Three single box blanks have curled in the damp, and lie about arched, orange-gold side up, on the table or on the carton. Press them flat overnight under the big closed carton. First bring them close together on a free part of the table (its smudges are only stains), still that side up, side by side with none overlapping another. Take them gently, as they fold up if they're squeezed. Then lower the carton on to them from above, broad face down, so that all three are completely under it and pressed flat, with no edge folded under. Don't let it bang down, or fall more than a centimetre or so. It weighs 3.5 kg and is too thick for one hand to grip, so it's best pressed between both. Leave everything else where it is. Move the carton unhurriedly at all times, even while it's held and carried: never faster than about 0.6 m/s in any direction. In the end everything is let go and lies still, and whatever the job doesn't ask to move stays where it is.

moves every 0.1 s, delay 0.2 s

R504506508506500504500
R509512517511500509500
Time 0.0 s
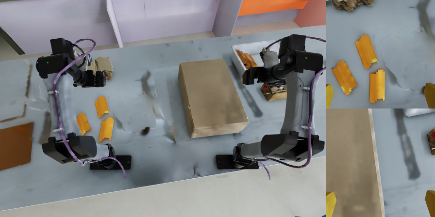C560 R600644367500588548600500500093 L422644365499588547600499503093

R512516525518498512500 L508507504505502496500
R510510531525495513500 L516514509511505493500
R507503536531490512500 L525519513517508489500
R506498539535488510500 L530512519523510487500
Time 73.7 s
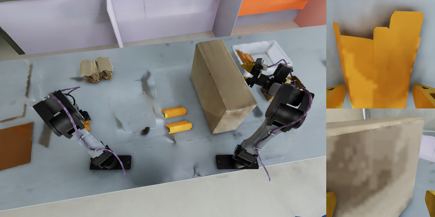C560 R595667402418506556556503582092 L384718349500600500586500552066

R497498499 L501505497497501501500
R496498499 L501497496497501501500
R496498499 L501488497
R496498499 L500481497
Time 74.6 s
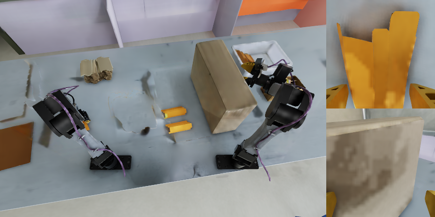C560 R595667402418506556556503582092 L385716348501600498586500552061

R497498499 L500483501
R496498499 L499484501
R497498499 L499484502
R496498499 L499484502501501503500
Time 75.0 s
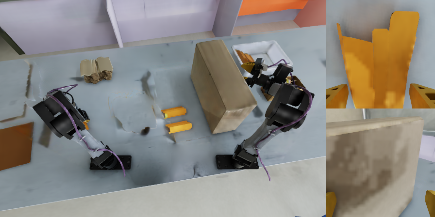C560 R595667402418506556556503582092 L385714348501600498586500552061

R496498499 L498486503
R496498499 L499491503
R496498499 L500497501
R496498499
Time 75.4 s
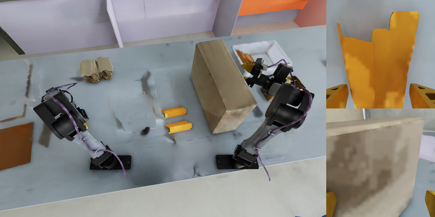C560 R595667402418506556556503582092 L384710348499600499586502551061

R496498499
R496498499
R496498499
R496498499 L510494504500505500500
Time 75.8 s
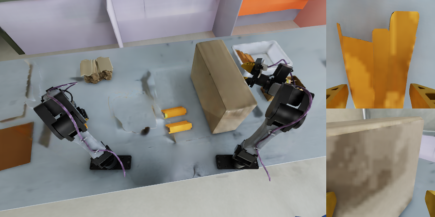C560 R595667402418506556556503582092 L384710348499600498586502551061

R496498499 L520487507500510500500
R496498499 L532487511500517499500
R496498499 L538491511500520499500
R496498499 L531497507500517499500
R496498499 L534502505499518498500
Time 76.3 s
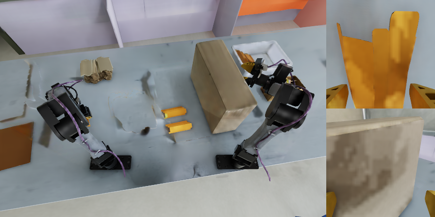C560 R595667402418506556556503582092 L391707351498600499591503541061

R497498499 L538506502498519498500
R497498499 L532507499497516497500
R497498499 L535507501497518498500
R497498499 L536507502497519498500
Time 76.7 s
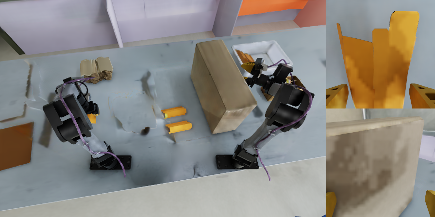C560 R595667402417506556556503583092 L401705356497600501598503521061

R497498499 L530507500498516498500
R497498499 L533507500498518498500
R496498499 L535506501498520498500
R496498499 L528506500498516498500
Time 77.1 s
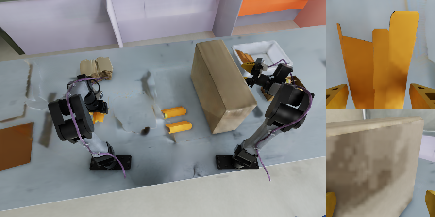C560 R595667402417506556556503583092 L411705360497600501600503502061

R497498499 L532506502498518498500
R497498499 L534506503497519498500
R496498499 L528506502497515498500
R497498499 L532506505497518498500
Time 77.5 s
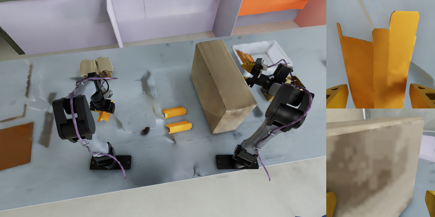C560 R595667402417506556556503583092 L421705362497600501599503484061

R497498499 L533506508497518498500
R497498499 L528506508498516498500
R496498499 L533508508497517498500
R496498499 L534508509497518498500
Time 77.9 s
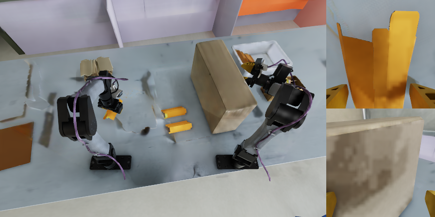C560 R595667402417506556556503583092 L431704364497600502594503465061

R496498499 L530508509497516499500
R496498499 L535508510497518499500
R497498499 L536509510496518499500
R497498499 L534509510496517499500
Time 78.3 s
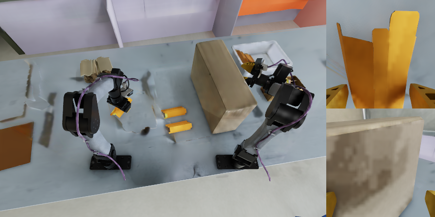C560 R595667402417506556556503583092 L441704368498600503586503449061

R497498499 L536509509496517499500
R497498499 L537509508496517499500
R496498499 L538509509495517499500
R497498499 L540510509495517499500
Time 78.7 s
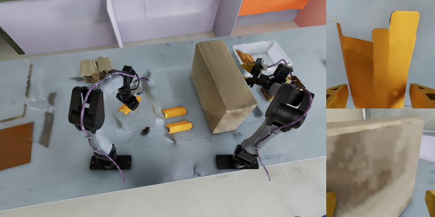C560 R595667402417506556556503583092 L453704372498600503575504434061

R496498499 L540511509495517500500
R497498499 L541511509495517500500
R497498499 L529512504495513500500
R496498499 L528512504495512500500
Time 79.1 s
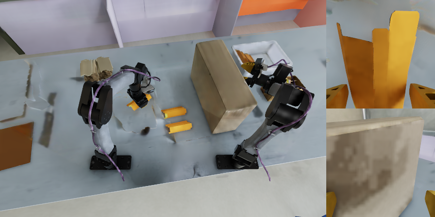C560 R595667402417506556556503583092 L466704378499600504562504421061

R497498499 L530512504494512501500
R497498499 L539512509495514501500
R497498499 L533514505495512501500
R496498499 L530515503494512501500
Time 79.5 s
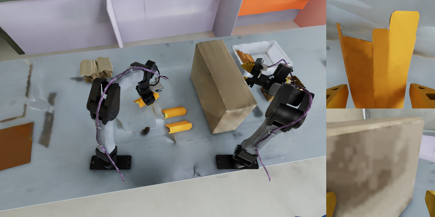C560 R595667402417506556556503583092 L477703382499600504551504414061

R497498499 L530515504493512502500
R497498499 L536514508494513501500
R496498499 L530516503494511501500
R496498499 L529517500493511502500
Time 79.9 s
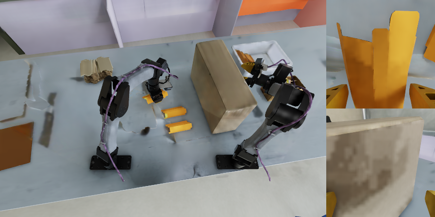C560 R595667402417506556556503583092 L488703386500600505540504408061

R497498499 L530518502493511502500
R497498499 L536518506493511502500
R497498499 L528520501493510502500
R497498499 L518529496492508503500
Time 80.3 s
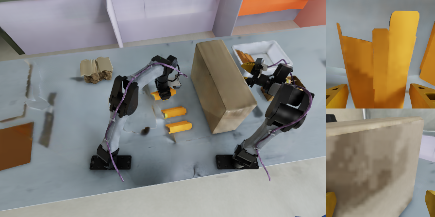C560 R595667402417506556556503583092 L500702391501600506529505405061

R496498499 L507535493491505504500
R496498499 L506538495492504503500
R497498499 L506537496493503502500
R497498499 L507533496494503501500
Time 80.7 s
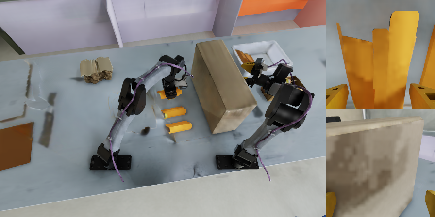C560 R595667402417506556556503583092 L507705392500600504523504403061

R497498499 L507527498496503500500
R496498499 L506526498496502500500
R496498499 L505527499497502499500
R497498499 L505529499497501499500
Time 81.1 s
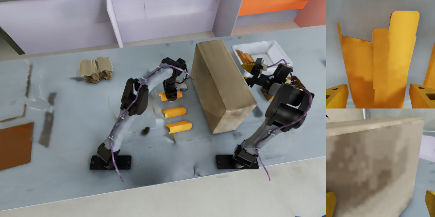C560 R595667402417506556556503583092 L508709392498600502521502402061

R497498499 L504532499496501499500
R496498499 L503532497496501500500
R497498499 L502532496495501500500
R497498499 L501532495495501501508
